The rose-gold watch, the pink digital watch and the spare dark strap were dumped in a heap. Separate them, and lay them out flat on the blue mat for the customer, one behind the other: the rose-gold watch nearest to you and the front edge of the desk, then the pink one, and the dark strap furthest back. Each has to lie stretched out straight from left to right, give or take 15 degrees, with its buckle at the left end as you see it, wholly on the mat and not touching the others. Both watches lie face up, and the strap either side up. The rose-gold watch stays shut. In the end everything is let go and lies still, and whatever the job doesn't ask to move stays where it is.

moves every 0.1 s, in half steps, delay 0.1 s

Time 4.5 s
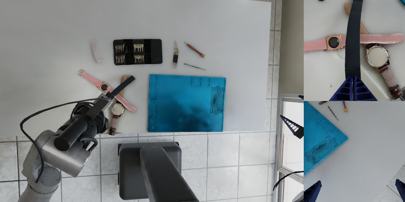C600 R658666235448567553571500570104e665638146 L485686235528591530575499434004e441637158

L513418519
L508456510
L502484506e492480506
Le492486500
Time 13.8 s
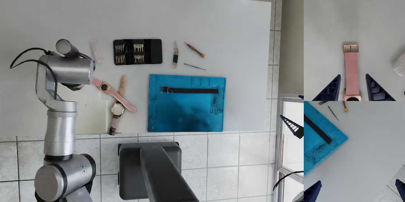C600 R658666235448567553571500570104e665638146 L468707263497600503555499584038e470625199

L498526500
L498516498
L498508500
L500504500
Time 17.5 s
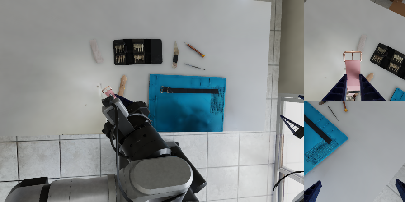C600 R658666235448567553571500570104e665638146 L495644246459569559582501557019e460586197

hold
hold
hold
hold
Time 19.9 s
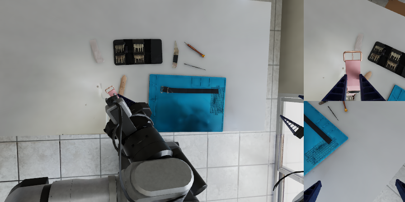C600 R658666235448567553571500570104e665638146 L499644247464569562587501550019e460585196

L602498507502560500490e504478496
L609496509502564500490e500480494
L605496509502566502490
L607498509502564500490
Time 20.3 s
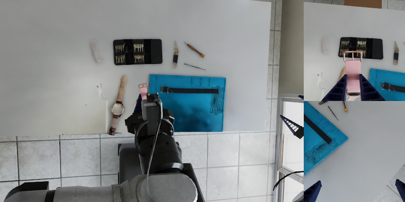C600 R658666235448567553571500570104e665638146 L521643249495569573600501507019e461583196

L606500507502562498490
L606498505506562496490
L606498501508562496490
L608500493510560494490e496540508
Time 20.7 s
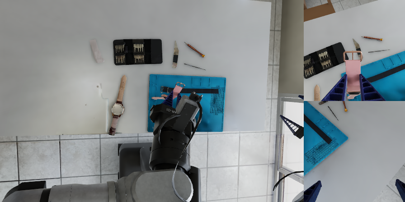C600 R658666235448567553571500570104e665638146 L544643249531566569591500459019e459586196

L610500489512560491490e503548512
L611502479511558485490
L611498475513556481490
L613500469513558479490
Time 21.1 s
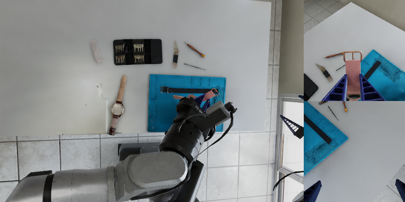C600 R658666235448567553571500570104e665638146 L569642245564556552563500422019e460593198

L611502469513556477490
L609504471509554476490e549522528
L600512461501548480490e574464530
L566500493503528484490
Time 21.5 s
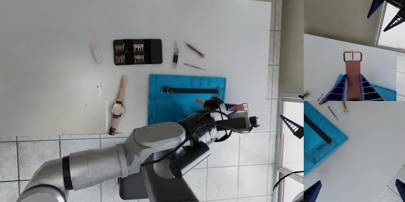C600 R658666235448567553571500570104e665638146 L592642235589540522525498403019e469597203

L572502503507522484490
L596510489505528482490
L603522477507528486490
L596522491505516484490e579574518
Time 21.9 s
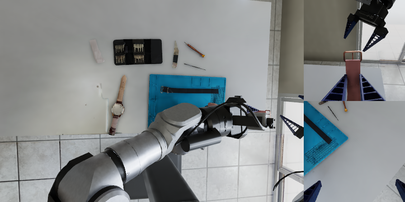C600 R658666235448567553571500570104e665638146 L611642231596526504504499400019e490587207

L576518494501508486490e551576512
L558512497497504488490
L522512501500504494490
L490522502
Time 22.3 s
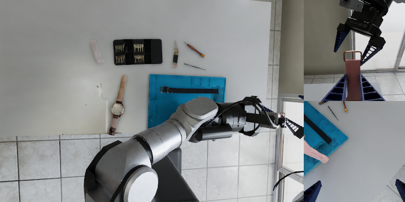C600 R658666235448567553571500570104e665638146 L625645229598518497497500400019e502598209

L458532508e460526502
L438536503500500502490e444526503
L430538503498498504490
L430538501498500506490
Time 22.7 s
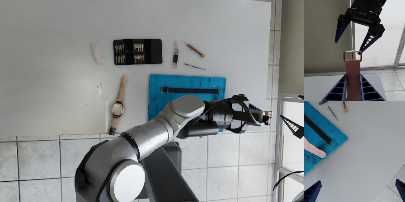C600 R658666235448567553571500570104e665638146 L616651230598519497497500400019e495601209

L426548502498500510490
L422554504501500512490e448510493
L422562502501500516490e452510492
L424566506499500520490
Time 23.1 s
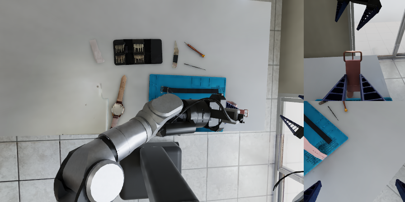C600 R658666235448567553571500570104e665638146 L601661231596526497496501400019e485601208

L428568505499500522490
L428566507501500522490e472502493
L432568505501500522490e474506493
L436568507501498522490
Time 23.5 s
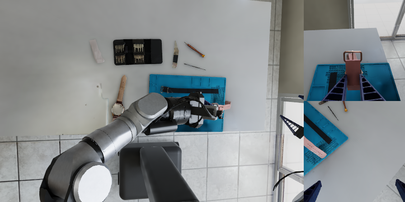C600 R658666235448567553571500570104e665638146 L585675232591541496496500400019e480600207

L440566505501500522490
L442560509501500522490
L450552508501500518490e488510497
L458544506503500514490e486516497
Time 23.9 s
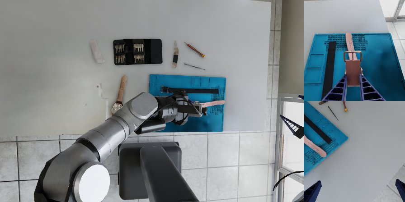C600 R658666235448567553571500570104e665638146 L573688233584555496496499400019e478600207

L464540506501498512490
L466540504501500512490
L480524505500500508490
L492508504
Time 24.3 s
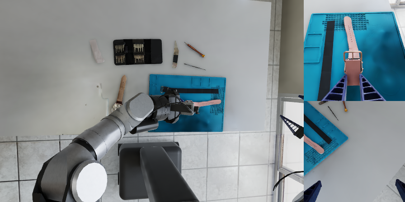C600 R658666235448567553571500570104e665638146 L566695233579561497496500400019e477601206

hold
hold
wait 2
L492512502502500494490
L484520501501500488490
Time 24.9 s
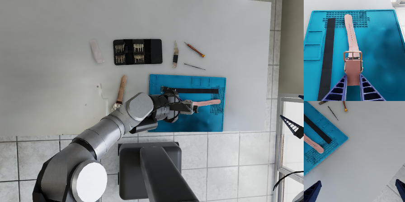C600 R658666235448567553571500570104e665638146 L566696234579561497496500400019e477603206

L476524501499500486490
L478520505499500484490
L486512505500498492527e475542483
L494506504500498498527e484522491
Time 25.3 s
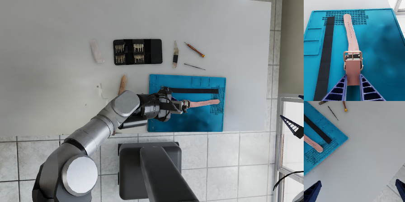C600 R658666235448567553571500570104e665638146 L561701234584554496496500400022e472611204

L506494504502500498521
L504498500500500498505
hold
hold
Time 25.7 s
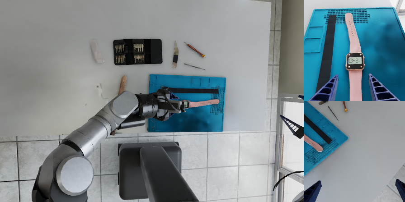C600 R658666235448567553571500570104e665638146 L561701234585553497496500400045e469613203

hold
L474480497500492502500
L448462495500486506500
L419464476500466504500
L404476457500450500500
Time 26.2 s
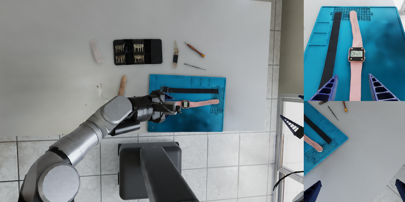C600 R658666235448567553571500570104e665638146 L553696235583555506506502400046e461609198

L403496435496444496500
L450498452496466496500
L462500460496470494500
L459498476502472496500
